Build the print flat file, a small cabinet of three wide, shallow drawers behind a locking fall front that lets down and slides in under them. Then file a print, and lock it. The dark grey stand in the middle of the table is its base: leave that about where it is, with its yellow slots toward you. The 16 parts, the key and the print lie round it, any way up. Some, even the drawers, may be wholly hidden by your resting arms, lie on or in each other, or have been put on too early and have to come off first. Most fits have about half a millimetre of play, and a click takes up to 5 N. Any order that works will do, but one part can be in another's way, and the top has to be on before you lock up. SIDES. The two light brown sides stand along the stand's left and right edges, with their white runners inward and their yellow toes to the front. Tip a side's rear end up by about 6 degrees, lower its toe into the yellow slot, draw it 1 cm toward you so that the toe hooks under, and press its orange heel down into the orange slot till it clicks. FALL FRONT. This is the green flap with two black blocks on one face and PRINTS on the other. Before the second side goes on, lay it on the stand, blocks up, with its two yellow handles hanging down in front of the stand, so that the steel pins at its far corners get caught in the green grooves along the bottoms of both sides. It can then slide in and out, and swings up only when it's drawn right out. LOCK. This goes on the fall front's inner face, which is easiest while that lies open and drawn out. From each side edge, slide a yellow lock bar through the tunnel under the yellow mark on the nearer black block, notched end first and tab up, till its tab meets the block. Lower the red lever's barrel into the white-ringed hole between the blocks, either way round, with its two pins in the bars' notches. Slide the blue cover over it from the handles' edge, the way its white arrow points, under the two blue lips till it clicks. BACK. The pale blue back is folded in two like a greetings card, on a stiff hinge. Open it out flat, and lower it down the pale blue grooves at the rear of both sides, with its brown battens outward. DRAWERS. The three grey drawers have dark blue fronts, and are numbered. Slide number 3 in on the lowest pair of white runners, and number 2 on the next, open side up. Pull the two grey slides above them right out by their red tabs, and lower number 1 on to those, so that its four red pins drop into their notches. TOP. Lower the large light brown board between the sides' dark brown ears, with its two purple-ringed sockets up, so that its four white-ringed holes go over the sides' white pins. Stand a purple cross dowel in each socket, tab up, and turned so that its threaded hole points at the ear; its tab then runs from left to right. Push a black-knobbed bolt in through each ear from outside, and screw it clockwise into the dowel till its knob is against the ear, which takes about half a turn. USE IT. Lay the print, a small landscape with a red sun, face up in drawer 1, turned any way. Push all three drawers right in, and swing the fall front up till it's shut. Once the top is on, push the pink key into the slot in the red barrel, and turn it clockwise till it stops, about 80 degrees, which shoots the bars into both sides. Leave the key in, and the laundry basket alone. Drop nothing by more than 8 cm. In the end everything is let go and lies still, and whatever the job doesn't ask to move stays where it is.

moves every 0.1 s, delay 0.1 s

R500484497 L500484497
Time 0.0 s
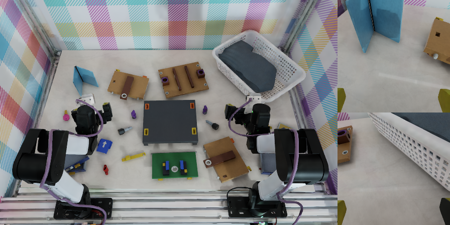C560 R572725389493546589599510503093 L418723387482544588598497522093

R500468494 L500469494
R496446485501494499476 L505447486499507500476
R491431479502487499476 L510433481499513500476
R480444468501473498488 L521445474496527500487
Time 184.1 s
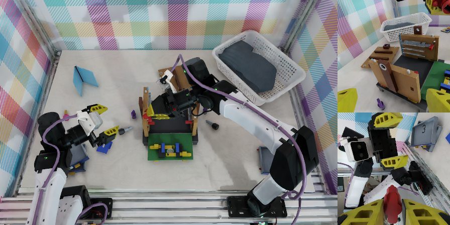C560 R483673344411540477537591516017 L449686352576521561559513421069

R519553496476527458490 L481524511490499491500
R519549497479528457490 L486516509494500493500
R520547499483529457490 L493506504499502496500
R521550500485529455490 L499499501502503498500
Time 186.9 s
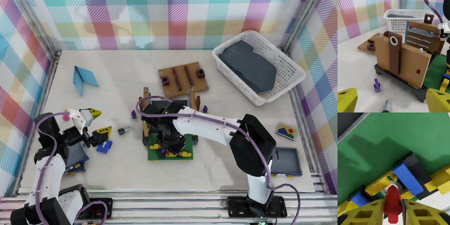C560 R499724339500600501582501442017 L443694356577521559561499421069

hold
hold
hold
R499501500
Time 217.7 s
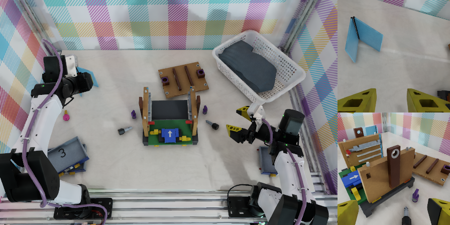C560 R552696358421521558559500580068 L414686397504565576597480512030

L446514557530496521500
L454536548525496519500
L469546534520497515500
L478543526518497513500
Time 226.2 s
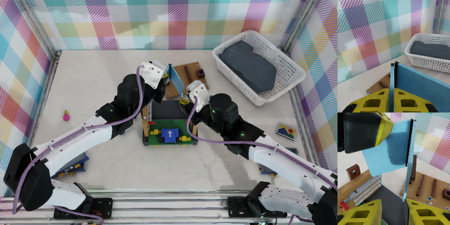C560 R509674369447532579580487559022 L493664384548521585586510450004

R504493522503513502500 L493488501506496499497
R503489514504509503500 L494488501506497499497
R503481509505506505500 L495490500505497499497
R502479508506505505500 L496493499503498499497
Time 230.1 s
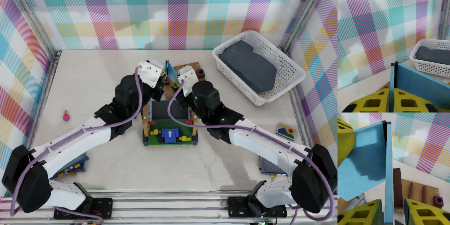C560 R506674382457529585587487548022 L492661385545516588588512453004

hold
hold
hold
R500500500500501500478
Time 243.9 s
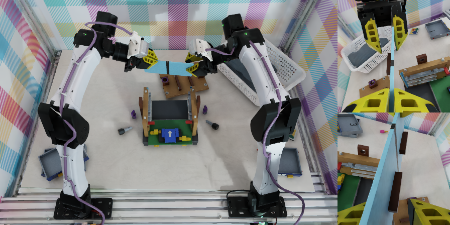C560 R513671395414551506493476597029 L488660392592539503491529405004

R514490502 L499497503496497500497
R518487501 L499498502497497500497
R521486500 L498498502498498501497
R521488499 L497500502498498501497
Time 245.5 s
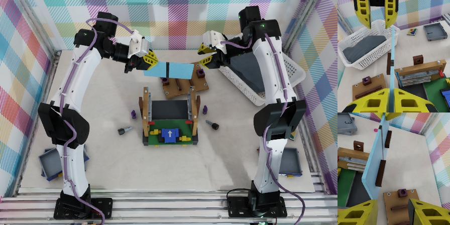C560 R523664398414550511495470595030 L489660392592540502493521403004

R499503493497498501500 L501495503503500499497
R499502495 L501496503503500499497
R499502497 L501496502
R500502498 L501496502
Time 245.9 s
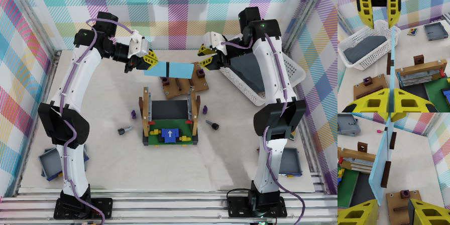C560 R523664396414549509494471596030 L489660392592540503493523403004

R500503499 L501497501
R500503499 L500497500
R500502500 L500498500
hold
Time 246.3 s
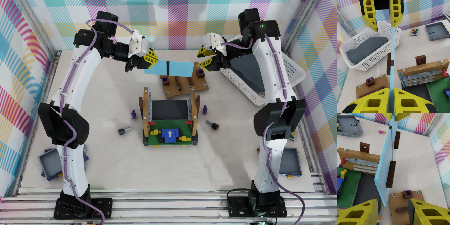C560 R523665396413550508494474596030 L489660393592539503493524403004

R500497501 L500498499
R500497501
R500497501
R500497501
R500497501
R500497501
R500497501
R508506490500505503539 L500505503491497501497
R516515479498510506539 L500511507483494502497
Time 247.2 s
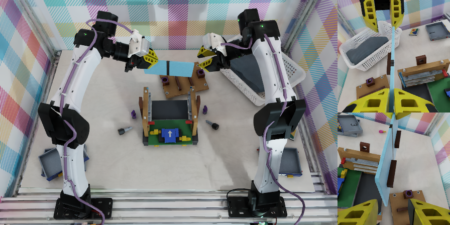C560 R523667395413549507494475597049 L489660393592539503493524403004

R527522465498518510520 L500519509478492503497
R534512466504523514500 L500533510473491505497
R536510467508526516500 L501546510474493506497
R535512471508526517500 L500551509478495506497
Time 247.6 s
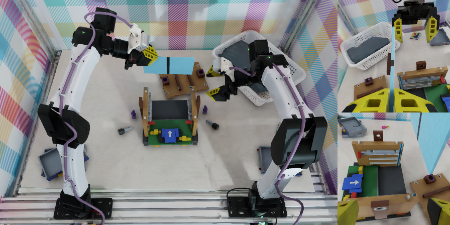C560 R533681377412544520516489598068 L489658394592540505500513401004

R535518472506526517500 L500549506484497505497
R536519472504526516500 L500549505487498504497
R533515474504524515500 L500538506492498503497
R530511475505521513500 L500525506496498502497
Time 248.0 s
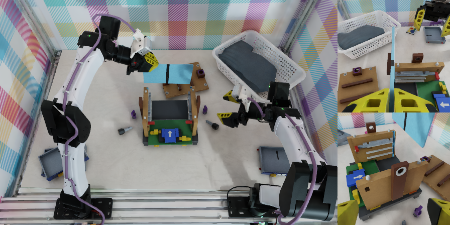C560 R545693364416532544545497589068 L489669395590543502502500400004

R523506481505516511500 L500515505
R519505485504513508500 L500511503
R510499493504507505500 L500510502
R505497498504504502500 L500510501497500501497
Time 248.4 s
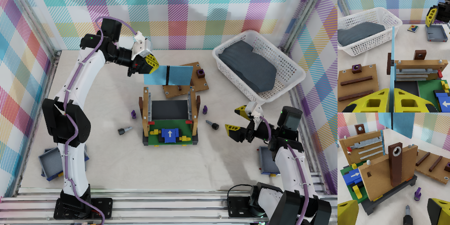C560 R552697358421524557559502581068 L489670396590543502502501400004

R502496501504502501500 L500509500497500501497
R502498501503502500500 L500507500
R502499500503502500500 L500507500
R502499500503501499500 L500506500
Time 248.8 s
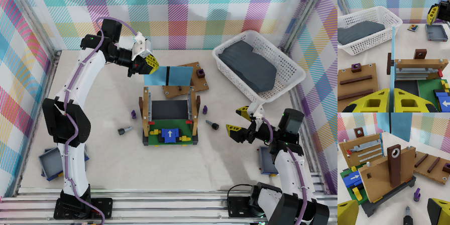C560 R552696358421522558559502580068 L489671396590543502502500400004

R502499500503501499500 L500505500
L500505500
L500505500
L500505500
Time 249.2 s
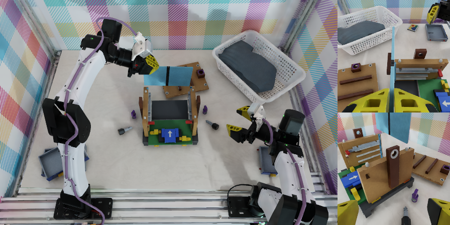C560 R552695358422521559560500580068 L489671396590543502502500400004

L500505500
L500505500
L500505500
L500504500
L500503500
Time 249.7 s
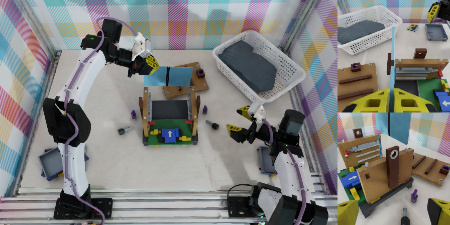C560 R552695358422521559560499580068 L489672396590544502502499400004

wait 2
L500498500
L500498500
hold
L500498500
hold
L500498500
L500498500
L500501501
L500505501
L500508501
L501511501
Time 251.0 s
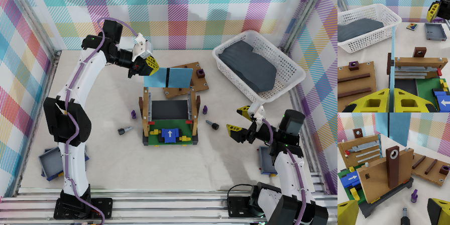C560 R552695358422521559560499580068 L489674395590544501502496400004

L505507502
L508501504504500498497
L507498505505500498497
L506498505504500499497
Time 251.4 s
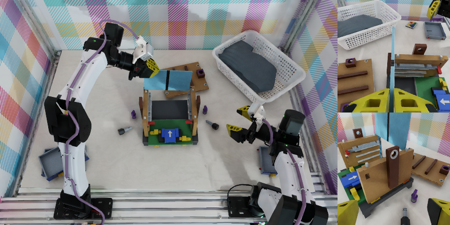C560 R552695358422521559560499580068 L489676396590544501503495400004

L505498505504501499497
L505498502504500499497
L505498499504500499497
L505498498503500499497
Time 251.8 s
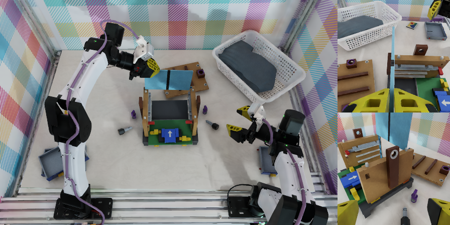C560 R552695358422521559560499580068 L489676396590544501503495400004

L505498499503501499497
L505498500503501500497
L505498500503501500497
L505498500503501499497
L505498500503501499497
L505498500503501500497
L504498500503500500497
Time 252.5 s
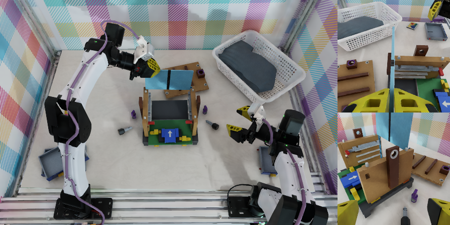C560 R552695358422521559560499580068 L490676396590544501503496400004

L502498501
L500498502
L499496501
L499495500
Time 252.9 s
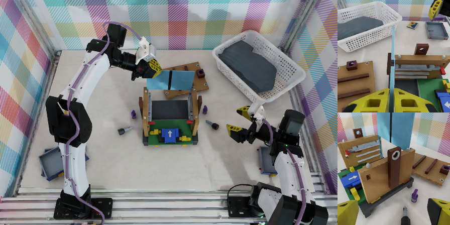C560 R552695358422521559560500580068 L491677396590544501502498400004

L499496500
L499495500
L499495499
L499495499
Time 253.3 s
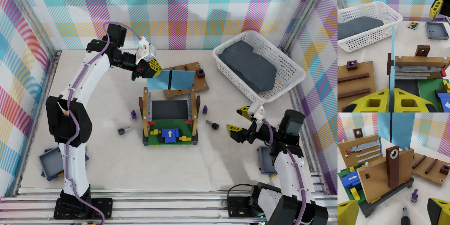C560 R552695358422521559560500580068 L491677396590544501503497400004

L499495499
L500494498
L498496498502500497497
L497500498502500496497
L497501497501500496497
L499499495500501496497
L500496499499501496497
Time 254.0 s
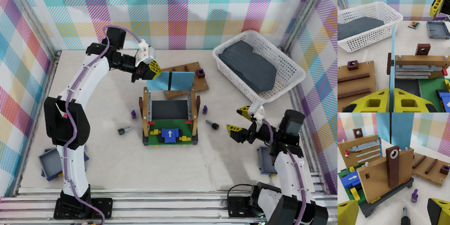C560 R552695358422521559560500580068 L491679395590543503503500400004

L500494502499501496497
L500494503499501496497
L499496502499502496497
L498499501499502495497
L498501500499502494497
L497504499499502494497
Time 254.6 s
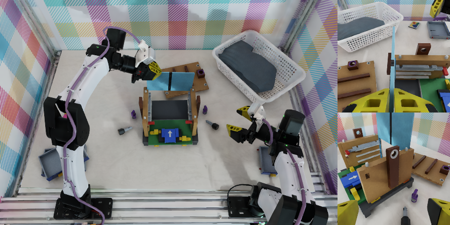C560 R552695358422521559560500580068 L491679396591542503503500400004

L497503499499501495497
L498497499499501495497
L499492498500502495497
L499490498500502496497
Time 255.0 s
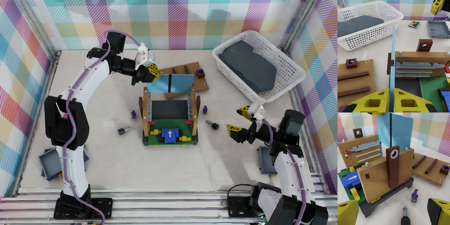C560 R552695358422521559560500580068 L490682396591541503504498400004

L498490498500502496497
L498490498500502496497
L499491498500501496497
L500492498500501497497
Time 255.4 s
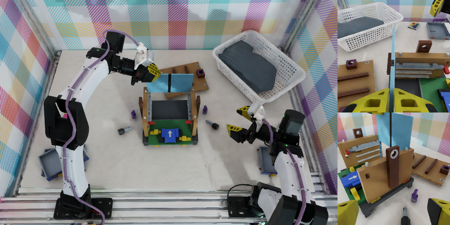C560 R552695358422521559560500580068 L490682396592540502503498400004

L501494498
L501497498
hold
hold
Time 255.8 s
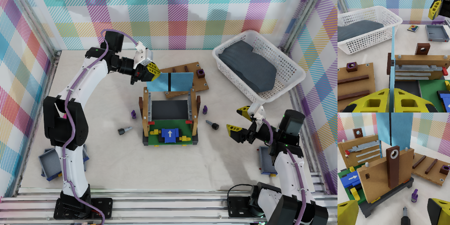C560 R552695358422521559560500580068 L490680396592538502503499400004

hold
L500505500500500500506
L499510500
L498516500
L498519501
L499521501499500500500
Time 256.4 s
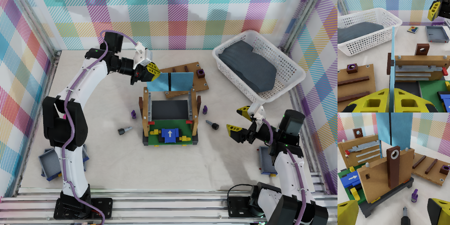C560 R552695358422521559560500580068 L490680395593536502502500400004

L500520501
L500521501
L499520501
L499522501
